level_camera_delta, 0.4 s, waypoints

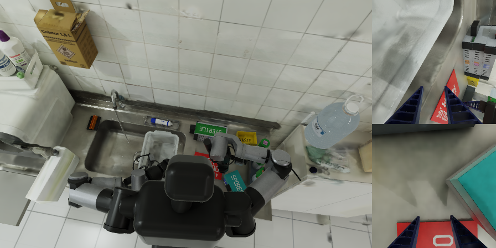R 238 1219 367, 33 94 -7, -22 0 -98, 46. L -41 1222 399, 58 55 60, 38 -84 39, 34. Camera 1239, 1 88 47, 100 -1 0

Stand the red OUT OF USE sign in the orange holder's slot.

R500509499500500500499 L500500500500500500498
